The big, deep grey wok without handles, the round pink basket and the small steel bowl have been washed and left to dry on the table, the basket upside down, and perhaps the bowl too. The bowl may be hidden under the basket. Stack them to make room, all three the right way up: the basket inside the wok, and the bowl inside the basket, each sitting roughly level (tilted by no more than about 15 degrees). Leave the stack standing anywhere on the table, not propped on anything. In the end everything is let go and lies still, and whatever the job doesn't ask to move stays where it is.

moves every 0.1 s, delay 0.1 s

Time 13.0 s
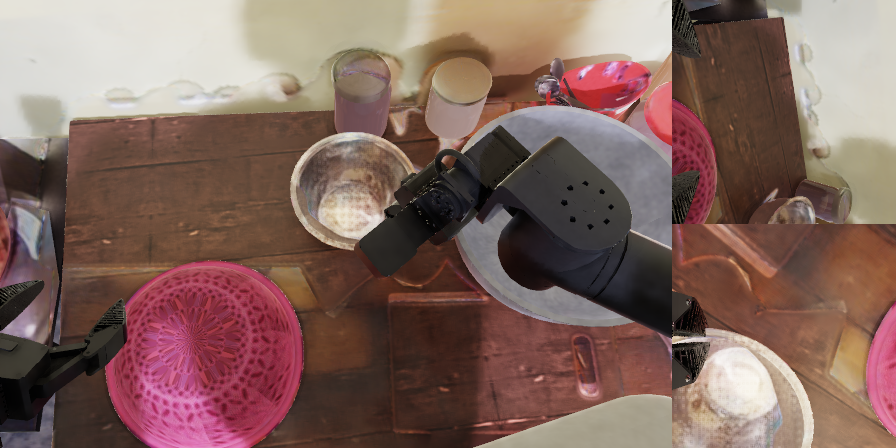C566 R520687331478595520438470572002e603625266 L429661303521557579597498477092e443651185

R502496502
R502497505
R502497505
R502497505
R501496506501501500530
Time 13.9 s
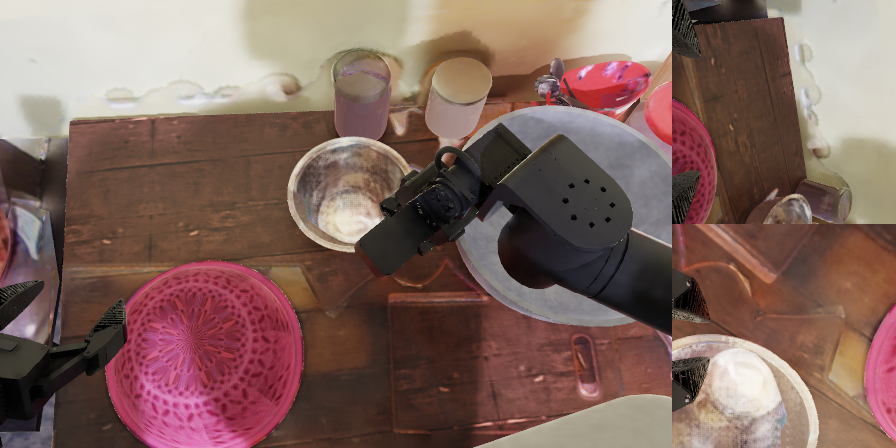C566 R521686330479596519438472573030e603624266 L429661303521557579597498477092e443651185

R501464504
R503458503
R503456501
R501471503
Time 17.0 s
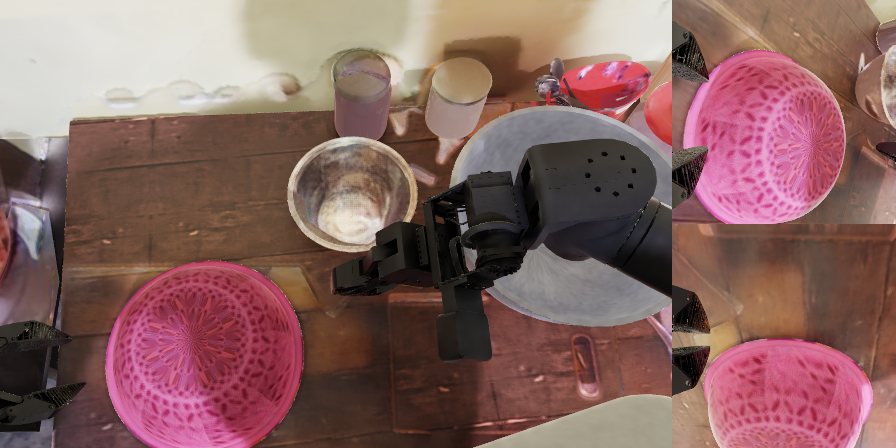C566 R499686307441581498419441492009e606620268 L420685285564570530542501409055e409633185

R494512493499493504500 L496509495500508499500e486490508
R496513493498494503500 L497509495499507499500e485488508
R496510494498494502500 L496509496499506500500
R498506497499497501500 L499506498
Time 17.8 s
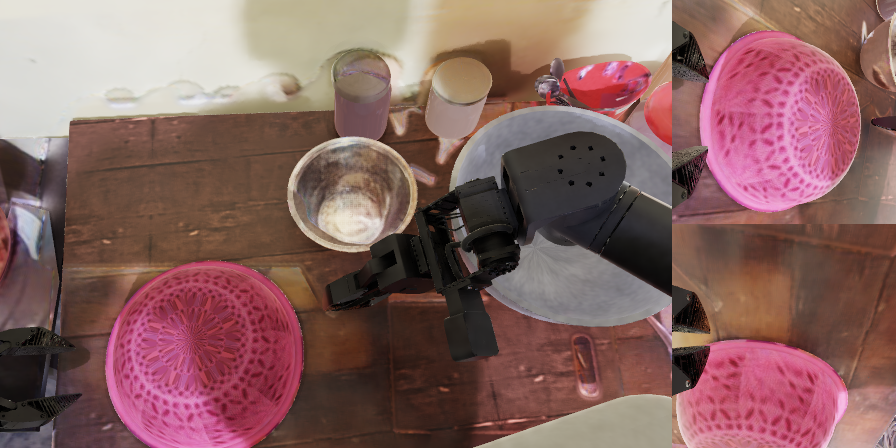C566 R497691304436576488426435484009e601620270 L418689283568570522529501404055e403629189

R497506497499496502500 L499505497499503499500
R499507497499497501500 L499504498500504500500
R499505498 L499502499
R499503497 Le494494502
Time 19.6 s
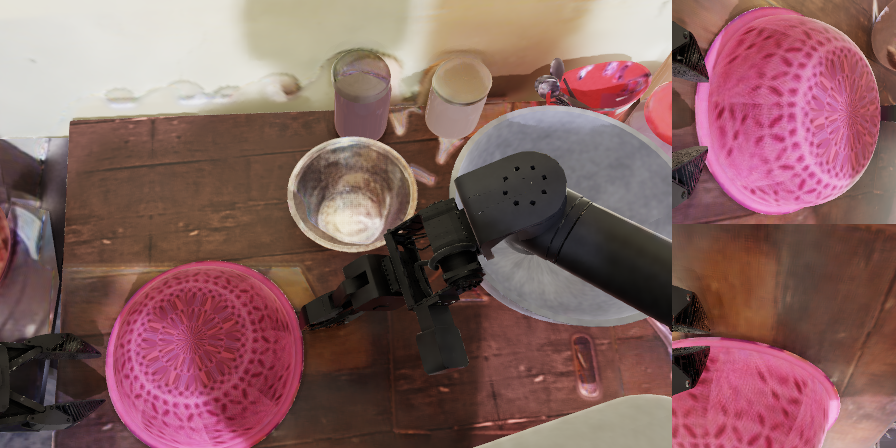C566 R488701300435574483428433481009e592624271 L424699283569570518525500403055e402629192

R498506499 L509502503
R498505499 L508501503
R498505499 L508500503
R499505499 L508500503
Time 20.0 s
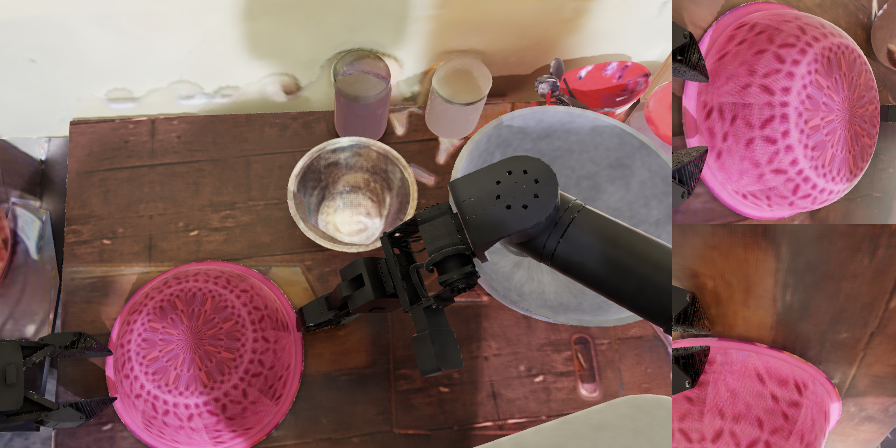C566 R487702300434574483429432481009e591624271 L427700284570570518525500403055e403630193

R500505499 L508500503
R500505499 L508500502
R500505498 L511499502
R499505498 L512499502
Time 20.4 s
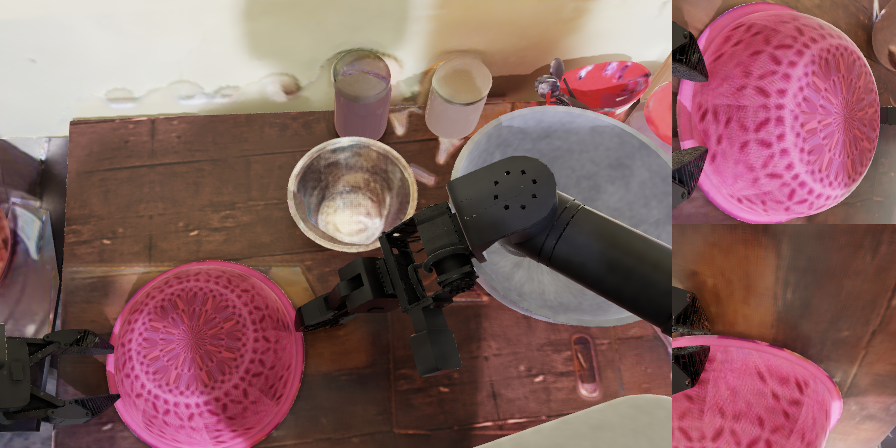C566 R487702300434573483429432482008e591624271 L427700285568571518526500403056e403630193

R498504498 L514499502
R496502497 L514499502
R494501496 L514498501501501497500
R492497495 L513498501501501497500
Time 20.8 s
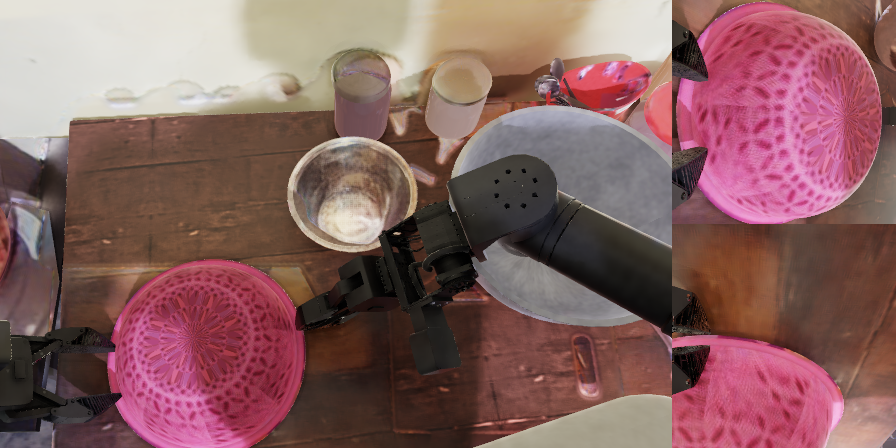C566 R487702300435574484428433482008e591624271 L428700285568571518526500403057e403630193

R491492495499499502500 L513498500501501497500
R491486494498499505500 L512497500
R490479493498499507500 L510496500
R487471493497499511500 L508495500
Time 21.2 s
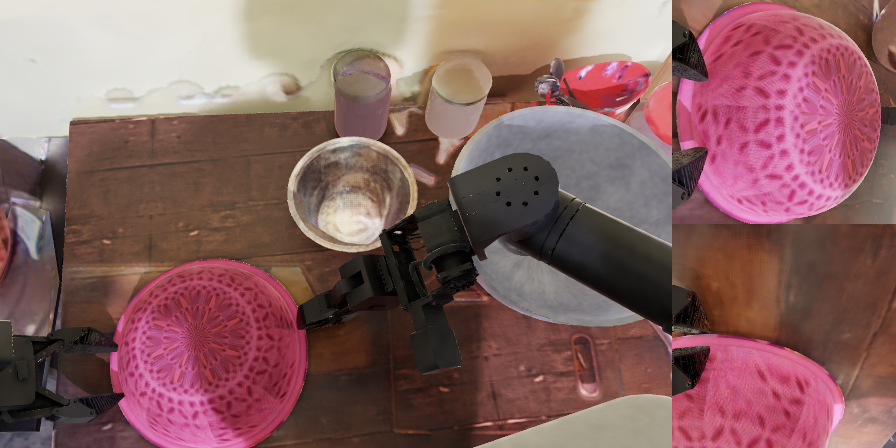C566 R488701301435575484428433482010e591624271 L429700285568571518526500403057e404631192

R485466493496499514500 L507495500
R483462492495499515500 L506494500
R481459491495499516500 L506494500
R479456490495499518508 L506494499
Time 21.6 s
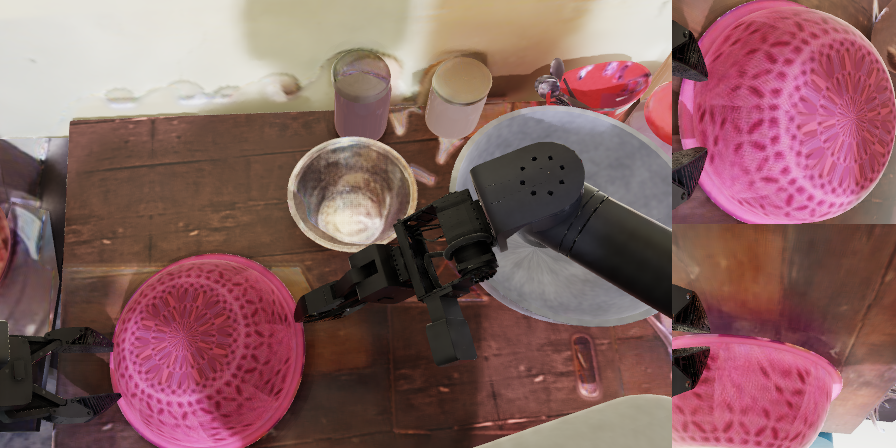C566 R487690301425563482439422485011e595623271 L428699285568571518526500404057e403630192

R479455489495499518508 L507494499
R478456487495499518512 L507494499
R477457487495498518507 L507494499
R476459485495498517507 L507494499501502498500
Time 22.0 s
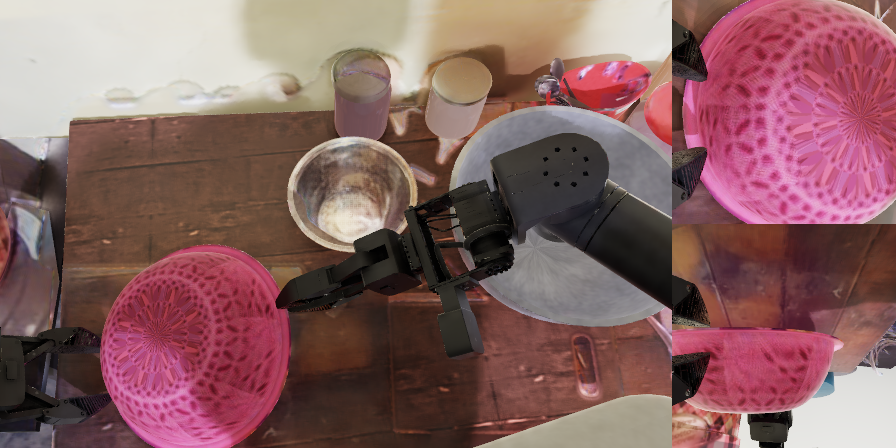C566 R481674300412544480458410489025e597624270 L426698285568571518527500404057e403630192

R476462486495498515500e492511495 L508494499501502497500
R475466485496498513500e489511495 L508494499501502497500
R475469486496498512500 L507493499502502497500
R475474484497498509500 L507493499502502495500
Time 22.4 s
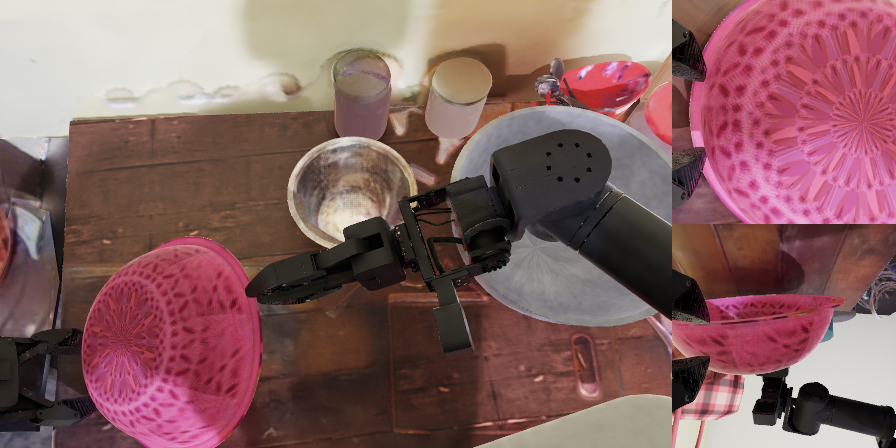C566 R473658298406524477476403494028e595626269 L424698284567572518527500404057e403630192

R475478485498498507500 L507494499503501492500
R475484486499499504500 L506494501504501492500
R476489487499499502500 L505494502503501492500
R482493488 L504494503503501494500
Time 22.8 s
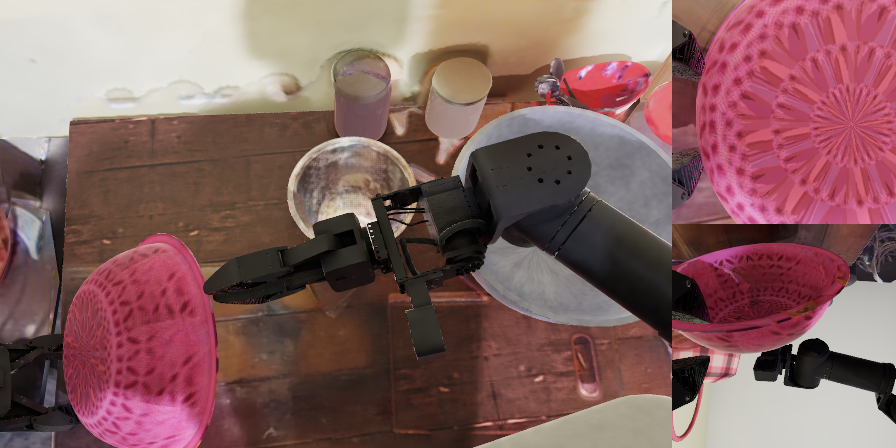C566 R465650295404517476484401496028e591627269 L425697283573565519525500403056e403630192

R486489496 L497501501501500497500
R487491497 L498501500500500497500
R488492496
R491493497 L499500500501500498500
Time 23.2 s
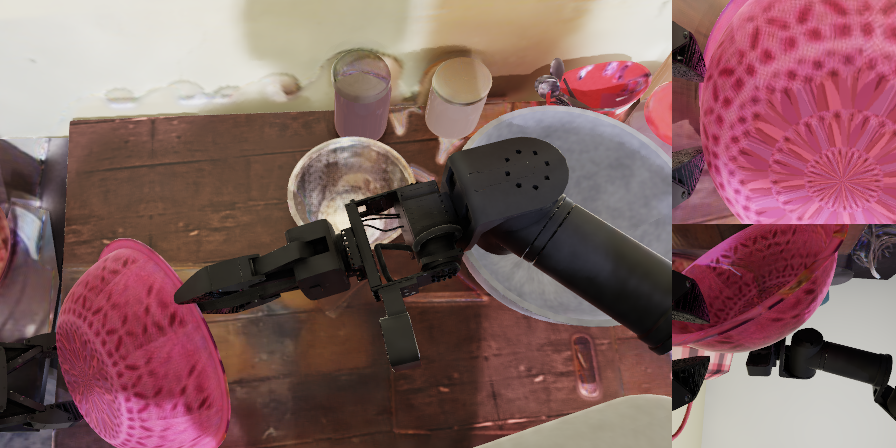C566 R459647292404516475484401496028e588628269 L425696284577561520525500403055e404632194

R493494498
R495496499 Le495495502
R495497498 L500500500e494494501
R495497499 L499502498
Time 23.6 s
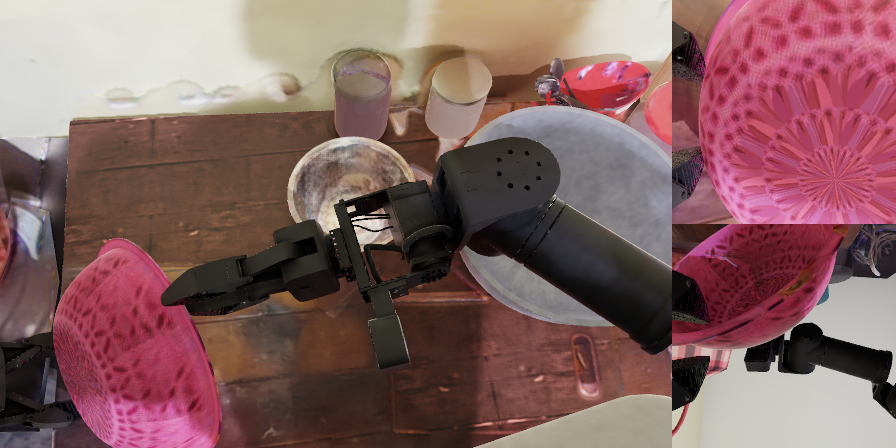C566 R456646292404516475484401496028e586628270 L424696284577560520525501403055e403631195

R494496498
R494497499 L500501500500500499500
R495497498
R497498499
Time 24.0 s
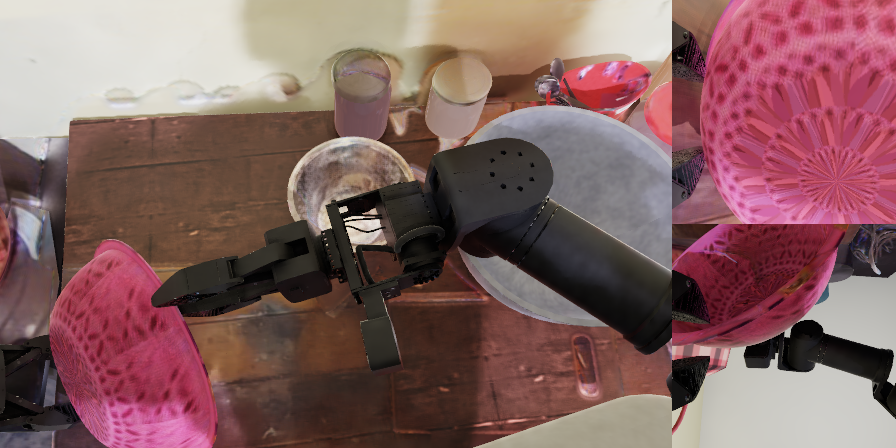C566 R454645291404516475484401496028e585628270 L425697283578560520525500403055e403631195

R499498500
hold
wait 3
R496500499501498501500
R494500498502495501500
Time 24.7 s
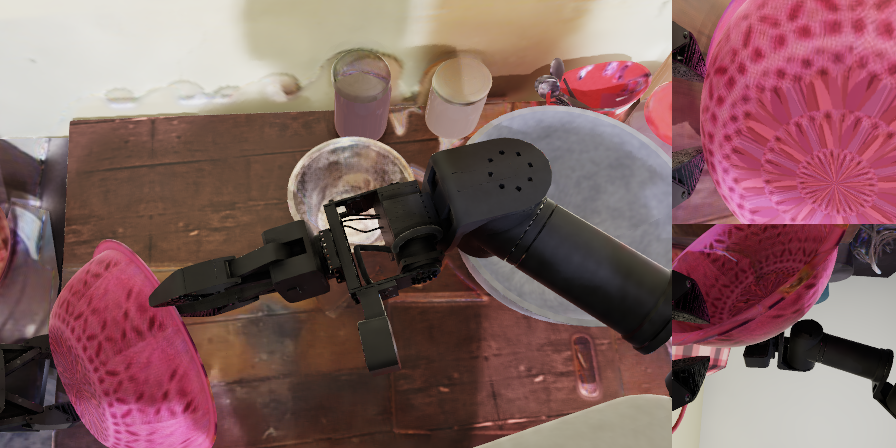C566 R453644291405516474485401495028e584627271 L424697283578559520525500403055e403631195

R495502499502496500500
R496502500503493499500
R497503496505488498500
R496501501505491498500
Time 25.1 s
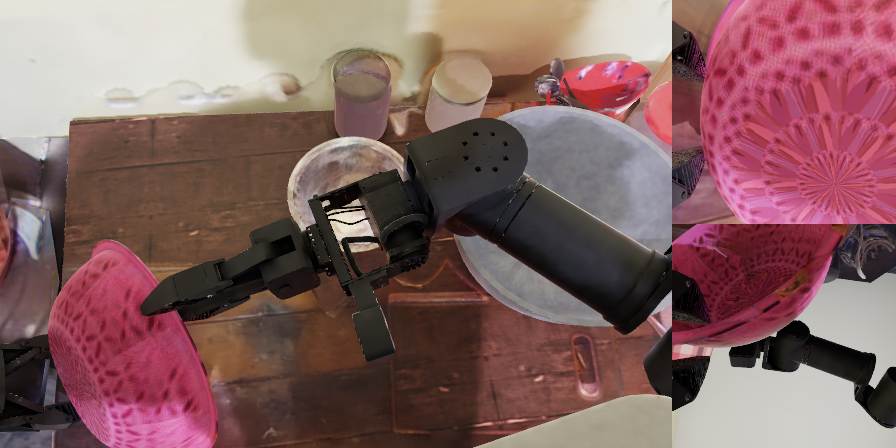C566 R452645289408517465486401490028e578623274 L424697283578559520525500403055e403631195

R498501502505490499500
R500503498506485499500e463459519
R498501502504491498500e476469514
R500502504503498497500
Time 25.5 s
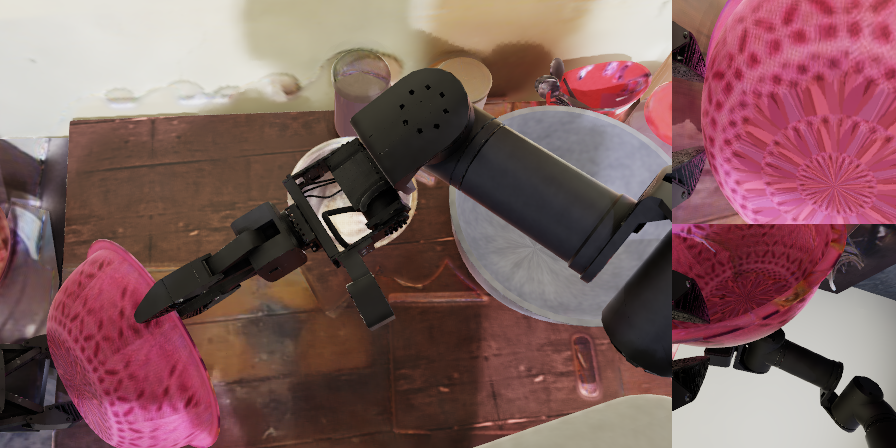C566 R450644288416521450487403480028e566612281 L424697283578559520525500403055e403631195

R503503502
R502502501
hold
hold
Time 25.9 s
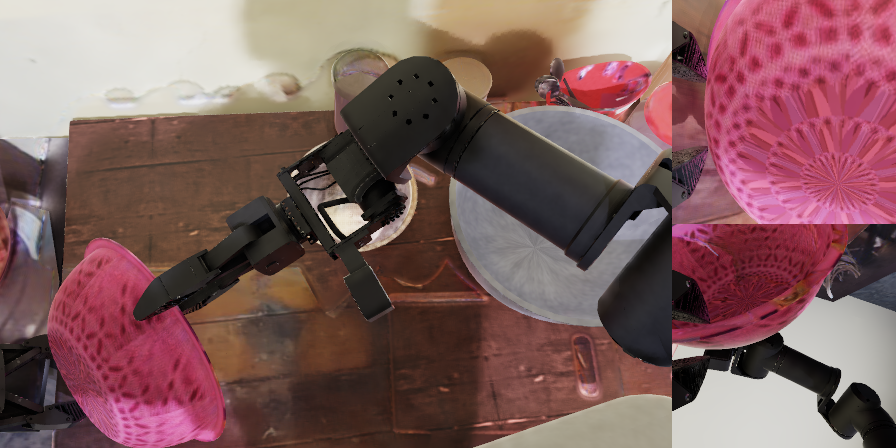C566 R451645288416522451486403480028e564609282 L424697283578559520525500403055e403631195

hold
R501502500501500497500
R500503500502500493500
R500502500501500495472
R500501500500500499472
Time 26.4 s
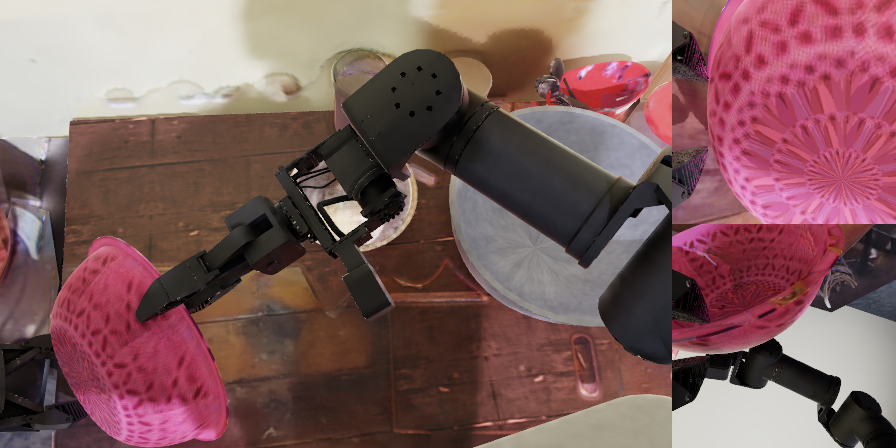C566 R451646288417528451481404479024e564609282 L424697283578559520525500403055e403631195

R500503500500500500481e503494503 L494499498
R502508501501500499488e503492503 L488499497
R504509501502500498488 L478497494
R503509501502500498488 L474495493e490490505
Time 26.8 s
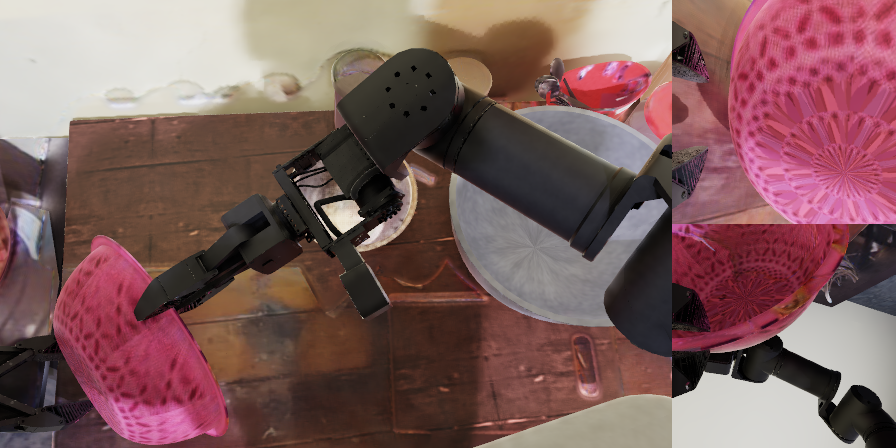C566 R450645288417525451483404480012e565607283 L421696282578559520525500403055e402630196

R503508501 L478496495e490489505
R503504501 L483498494
R503501502 L486498494
R502499502e502491503 L487497497
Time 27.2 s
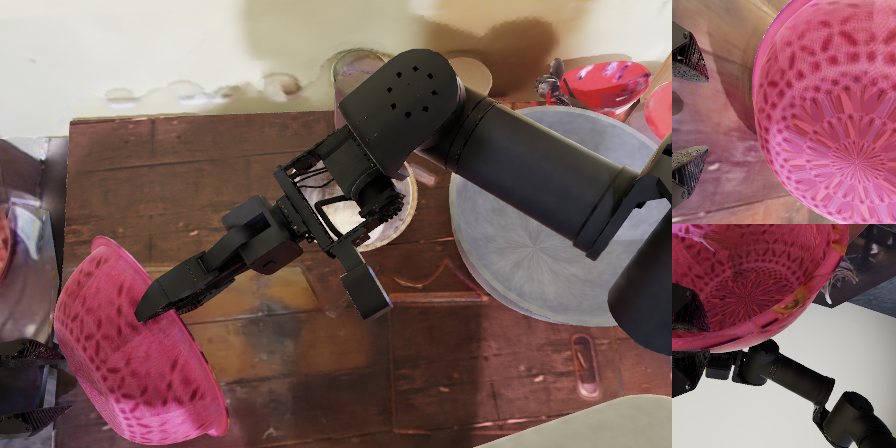C566 R451645288417526451482404479012e565606283 L413695280578559520525500403055e399627198

R502497501e502491504 L489497498
R502497500 L491497498e492490503
R500496500 L493498498e491489503
R499495499 L493501495
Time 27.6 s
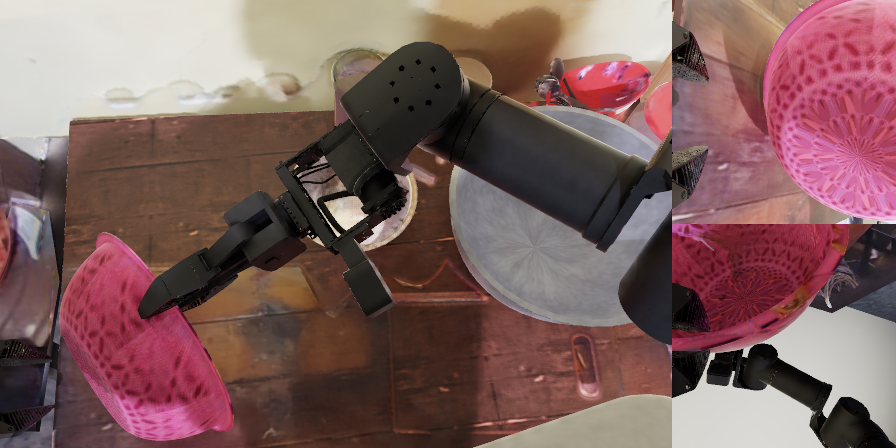C566 R451644289417528452480404478012e566604284 L408693280578559521525501403055e397625199

R499494499 L495501495
R499493499 L495500497
R499492499 L495499498
R499492498 L497499499e494492502
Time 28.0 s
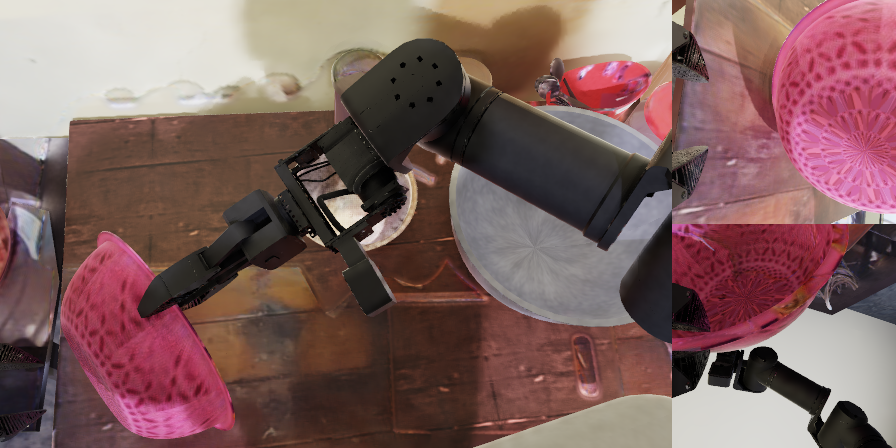C566 R451644289417529452480405478012e567604284 L407693279578559520525500403055e396623200

R499493499e500494502 Le495492501
R499494499e500494502 L499502496
R499496499 L500502496
R499495499 L500501498
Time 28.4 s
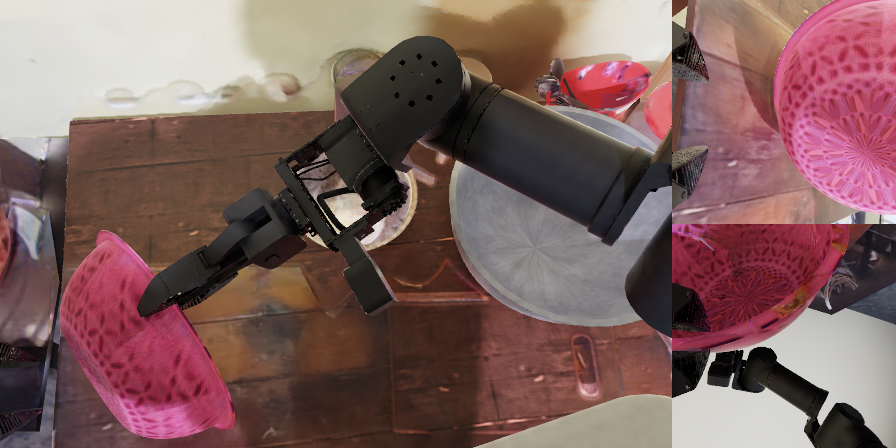C566 R452644288417529452479405478012e567603285 L406692279578559521525501403055e395622200

R498494499 L500501498
R499495499
R499497499
R499498500
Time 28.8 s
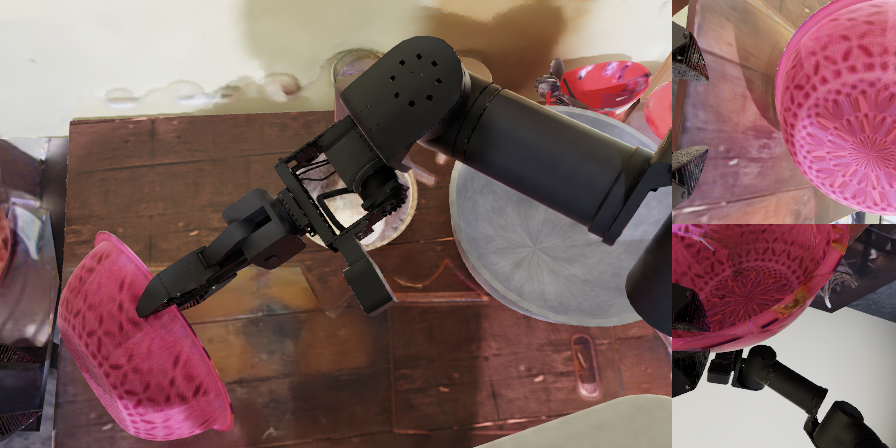C566 R451643288417528452480404478012e567602285 L406693279578559520525500403055e395622200

hold
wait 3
R503487504504500499490
R506474507509501497490
R513463511513501497490
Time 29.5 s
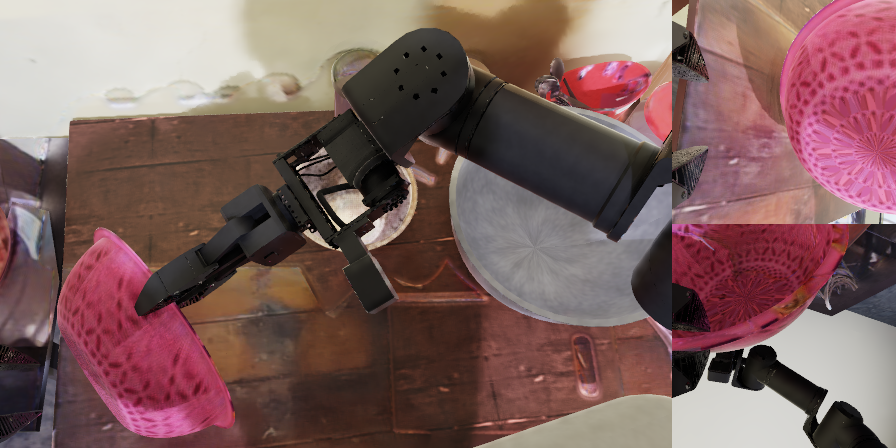C566 R452640289417531453479406475012e569600285 L406693279578559520525500403055e395622200

R518461510515500496490
R525460511517501494490
R530460509518501493490
R538464508517500492490
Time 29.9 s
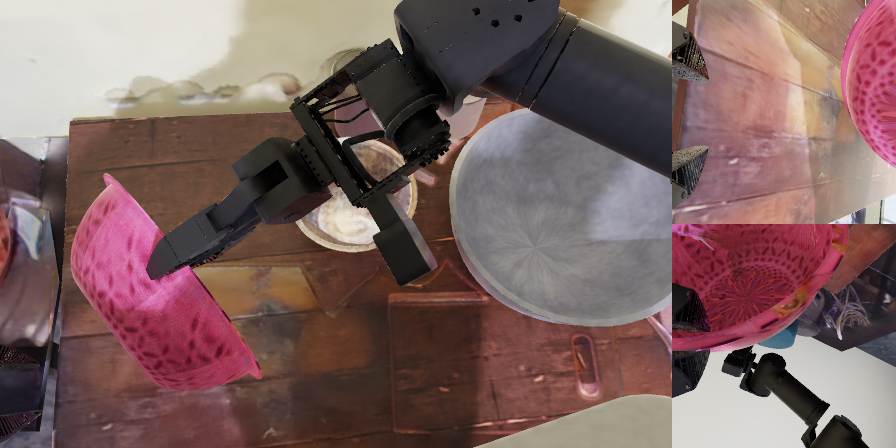C566 R462622294420549464470417453012e582586287 L406693279578559520525500403055e395622200

R542468507517500491490
R541478507515500492490
R537486504512500492490
R535490504510500492490
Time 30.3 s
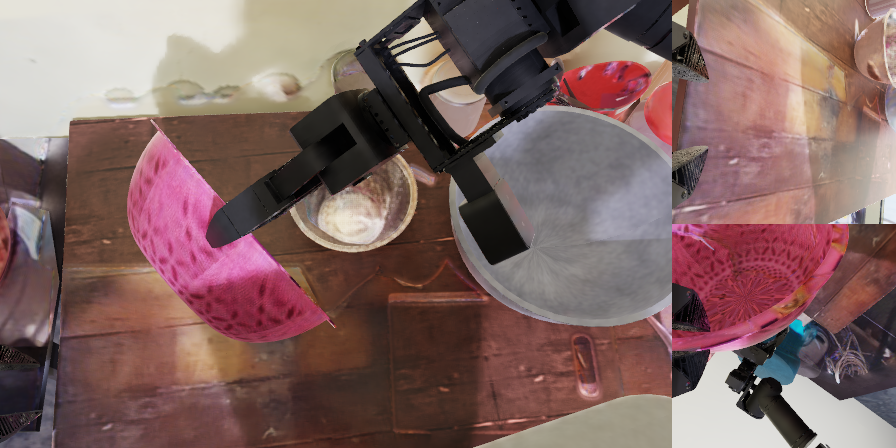C566 R476613296426563475462431439012e593575285 L406693279578559520525500403055e395622200

R521494502506500495490e511492496
R522497503506500495490e512494495
R531498501508500493490
R537495504510501492490
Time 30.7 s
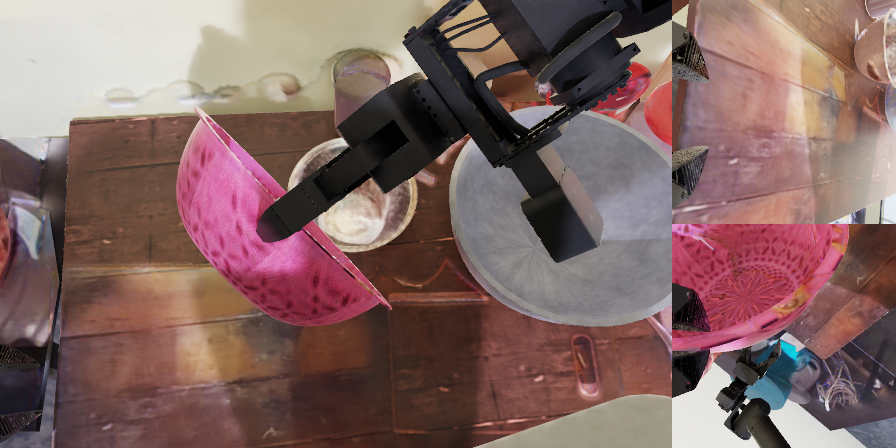C566 R489610297433573483455443431012e600569282 L406693279578559520525500403055e395622200

R524498502506500494490
R524502502505500494490
R532506503507500492490
R538505504508501491490
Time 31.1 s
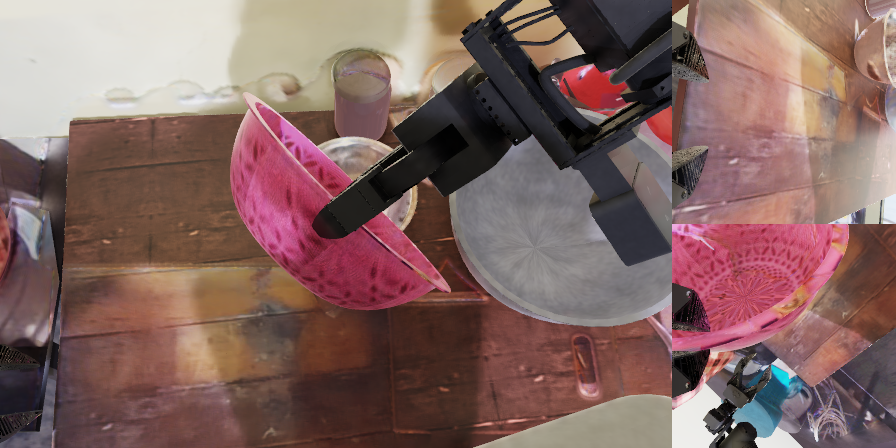C566 R498609297439579489451452427012e605564279 L406693279578559520525500403055e395622200

R524503502505501494490
R524506502505501494490
R532511502507500491490
R537512503507500490490
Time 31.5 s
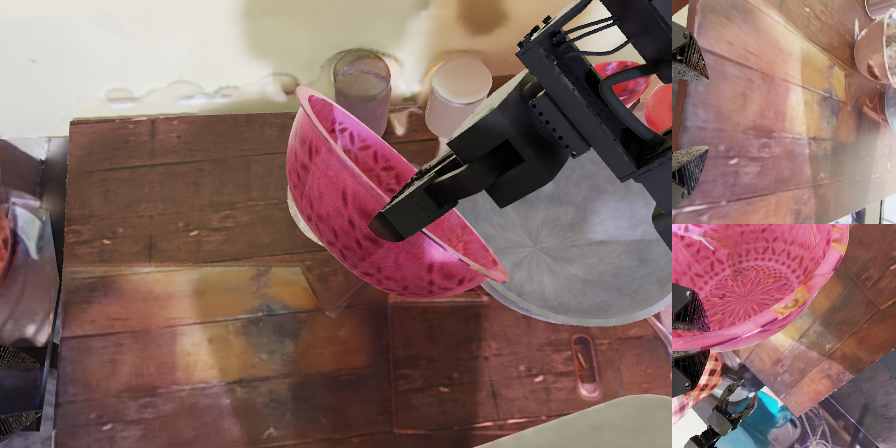C566 R510611298448585497446464424012e611561275 L406693279578559520525500403055e395622200

R523507502504501494490
R523510502504501494490
R529516503506501491490
R535519504507501490490
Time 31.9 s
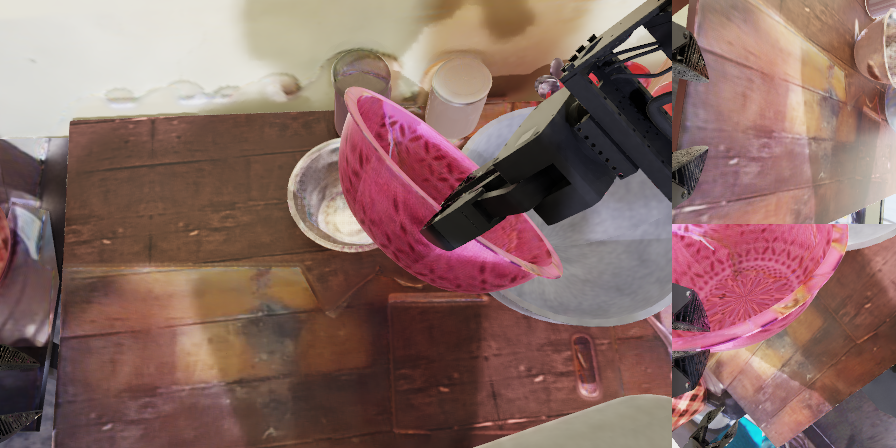C566 R523616299459591505441478422012e616560271 L406693279578559520525500403055e395622200

R522512502504500494490e508504495
R521515502504500494490
R525521502505501492490
R528523503505501491490
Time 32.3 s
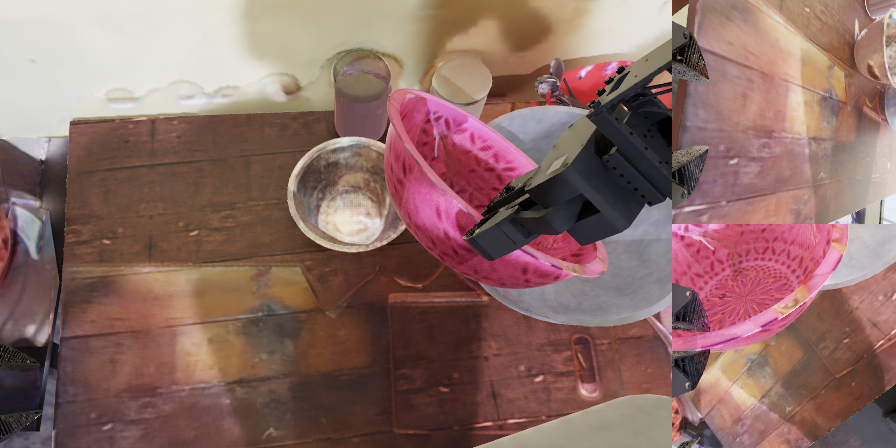C566 R531621300467594511440488421012e619561269 L406693279578559520525500403055e395622200

R519517502503501493490
R515515502502501495490
R514516502502500495490
R513516502502500495490
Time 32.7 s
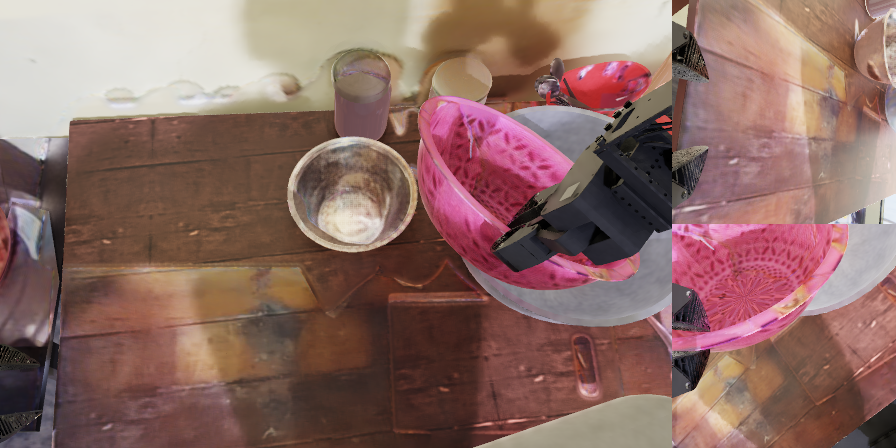C566 R539628301476596516438498421012e622562267 L406693279578559520525500403055e395622200

R511513501502500496490
R509511501502501497490
R508509501501501497490
R507508501
